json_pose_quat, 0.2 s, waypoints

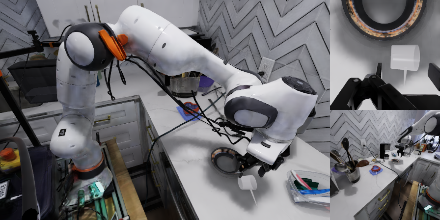R 481 -396 76, 2 5 -100, 89 -45 -1, 70. Camera 81 -556 572, 38 73 -57, 88 -47 -2
{"arm": {"position": [0.481, -0.396, 0.076], "rotation": [0.016, -0.850, -0.526, -0.022], "gripper": 0.070}}

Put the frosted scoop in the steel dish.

{"arm": {"position": [0.484, -0.397, 0.046], "rotation": [0.015, -0.848, -0.530, -0.023]}}
